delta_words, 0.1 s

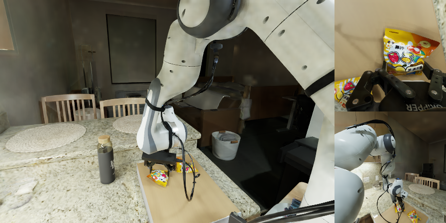R -24 512 649, -3 99 10, -99 -5 15, 80. Camera 443, 1 30 95, 100 -2 0

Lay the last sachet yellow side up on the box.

R left 12 up 1 away 29 tipaway 1 cw 1 tipleft 2 close 40
